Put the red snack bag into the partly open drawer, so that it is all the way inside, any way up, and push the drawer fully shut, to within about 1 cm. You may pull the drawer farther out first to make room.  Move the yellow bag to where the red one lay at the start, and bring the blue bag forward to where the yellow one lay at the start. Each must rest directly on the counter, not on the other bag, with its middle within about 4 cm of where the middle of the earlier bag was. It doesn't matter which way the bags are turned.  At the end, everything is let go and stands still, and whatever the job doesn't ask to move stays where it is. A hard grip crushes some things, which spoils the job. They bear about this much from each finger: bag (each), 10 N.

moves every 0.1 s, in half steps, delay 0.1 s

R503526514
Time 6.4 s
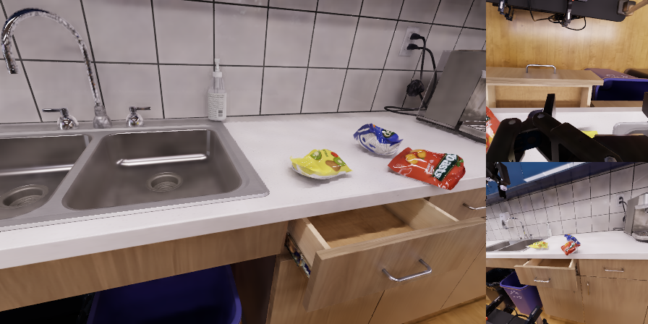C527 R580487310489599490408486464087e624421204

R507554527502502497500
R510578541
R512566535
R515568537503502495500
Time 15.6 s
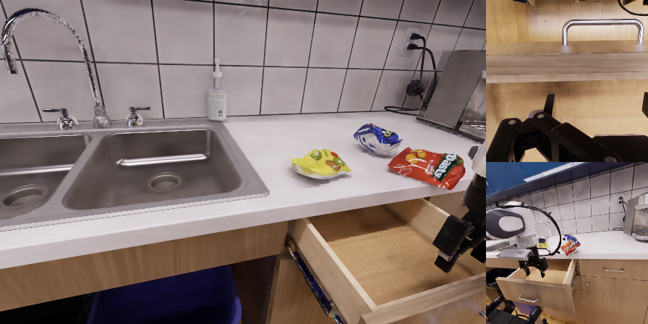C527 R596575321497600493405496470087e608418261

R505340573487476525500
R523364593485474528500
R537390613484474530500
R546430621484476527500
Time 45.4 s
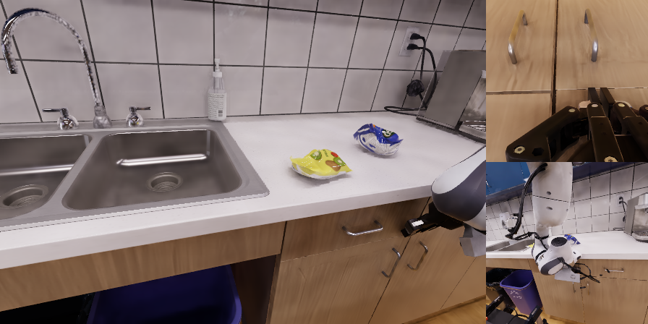C527 R620612374487589544404500472008e645464304

R533448375472502492500
R534442369469504493500
R529412370468510495540
R522384373469518498540
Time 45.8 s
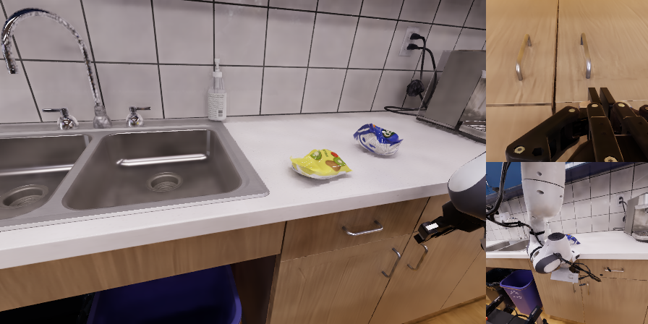C527 R622607363489593535404499473011e641453300

R516400395476516497540
R508382409478520498540
R502370415478524501540
R497354419480530502540
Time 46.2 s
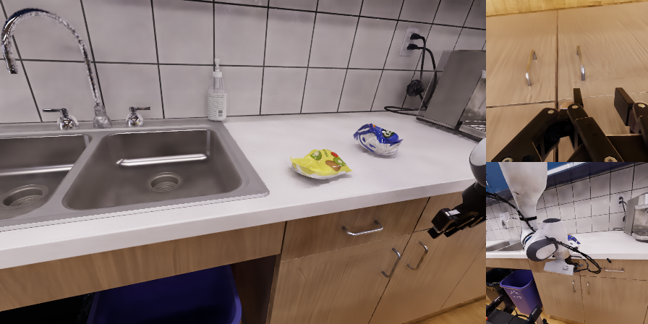C527 R623592357491596528402497481048e633437289

R495340420482532503539
R497378424485524502530
R498380422486526501521
R502380419483530501511
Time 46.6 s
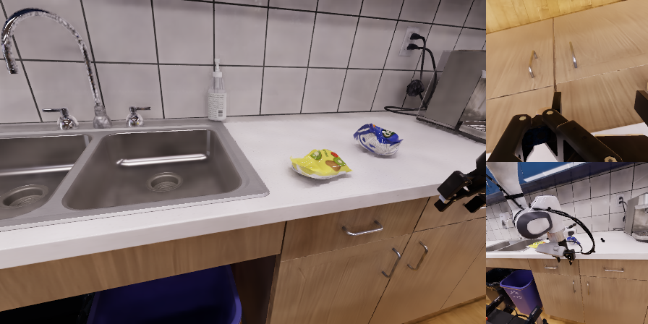C527 R620572355493597525400494494085e621422272

R484374437482532503500
R464368455483534501500
R445374471483534501500
R431386482483536501500
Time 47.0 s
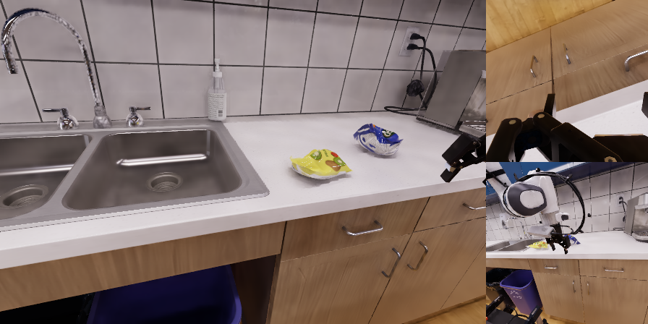C527 R614553353494598520401492510087e613416255

R426420491483534501500
R426450495484530500500
R429476497484528500500
R431496498484526500500
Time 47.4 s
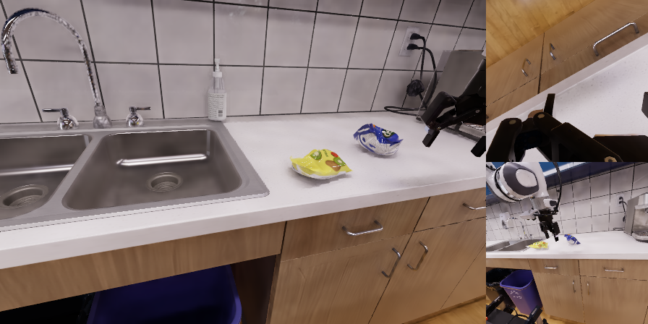C527 R599540357496599517404492525087e608414247

R431506503483524501500
R428514508483524501500
R426518511483524501500
R422520514483524501500
